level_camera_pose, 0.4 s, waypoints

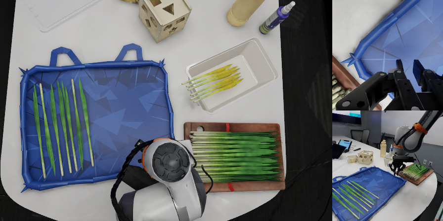R 67 747 -18, -1 100 1, -81 -2 59, 21. Camera 853, 15 97 17, 99 -15 0
R517687246499600501419498559021

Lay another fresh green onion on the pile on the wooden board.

R478691257500600499400500504020
